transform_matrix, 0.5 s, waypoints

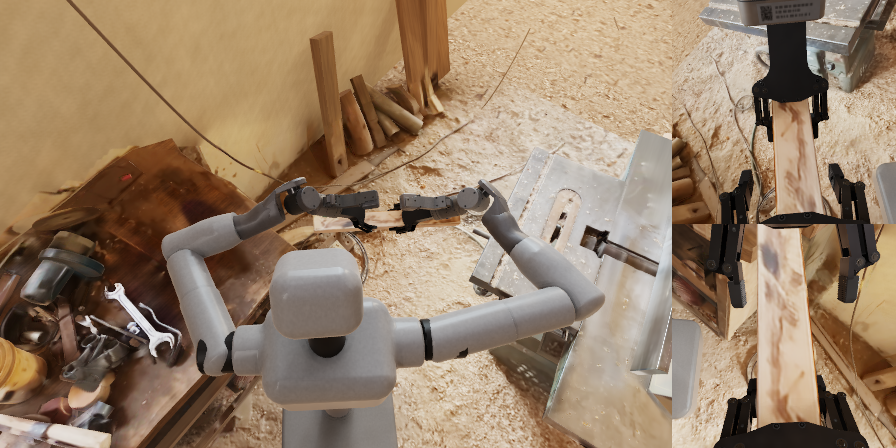R 403 -202 171, 20 74 -64, 96 -1 29, 49. L 394 -135 227, 19 -75 -63, -95 1 -30, 72. Camera -184 -20 1183, 50 -1 -87, -5 -100 -2
right matrix: -0.213 0.956 0.202 0.403 0.674 -0.006 0.739 -0.202 0.707 0.293 -0.643 0.171; gripper: 0.049
left matrix: -0.229 -0.954 0.192 0.394 -0.661 0.008 -0.750 -0.135 0.714 -0.298 -0.633 0.227; gripper: 0.072

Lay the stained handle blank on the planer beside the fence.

right matrix: 0.092 0.822 0.562 0.473 0.648 -0.478 0.593 -0.342 0.756 0.310 -0.577 0.185; gripper: 0.008
left matrix: -0.230 -0.954 0.192 0.394 -0.661 0.008 -0.750 -0.135 0.714 -0.299 -0.633 0.228
